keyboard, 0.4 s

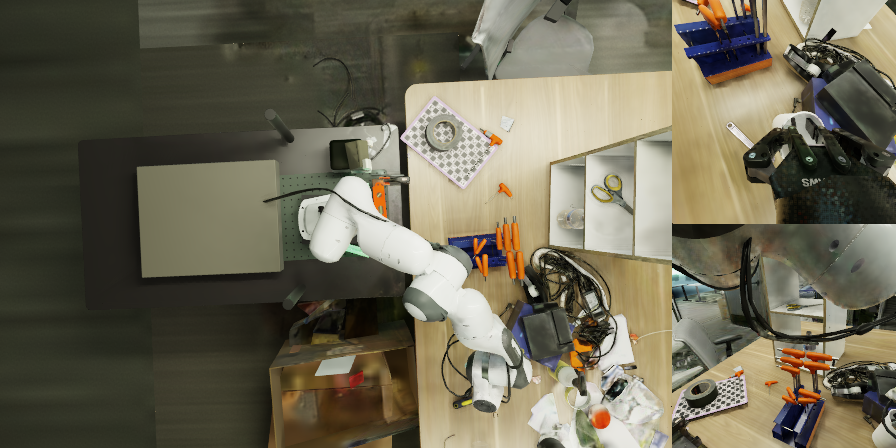R 502 1886 -386, 34 80 50, 91 -14 -39, 21. Camera 1996, -4 100 -1, 100 4 0

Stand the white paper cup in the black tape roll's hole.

> d6 r24 w19
